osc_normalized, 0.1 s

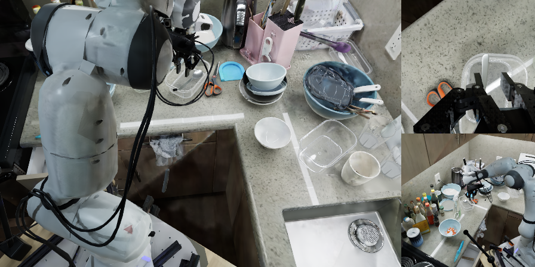R 583 155 135, -18 -1 -98, -4 100 0, 32. Camera -38 -272 880, 47 27 -84, 49 -87 0

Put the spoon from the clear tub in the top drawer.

[0.008, -0.002, -0.001, 0.000, 0.000, 0.000, 0.29]
